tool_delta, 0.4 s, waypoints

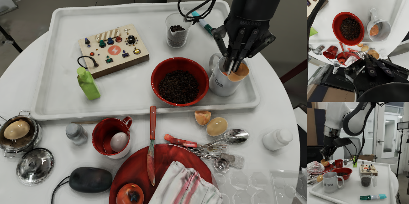R 169 370 270, -8 92 -38, 100 8 0, 5. Camera 546, 0 89 45, 100 0 0

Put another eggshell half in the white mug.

R549523482491500503495
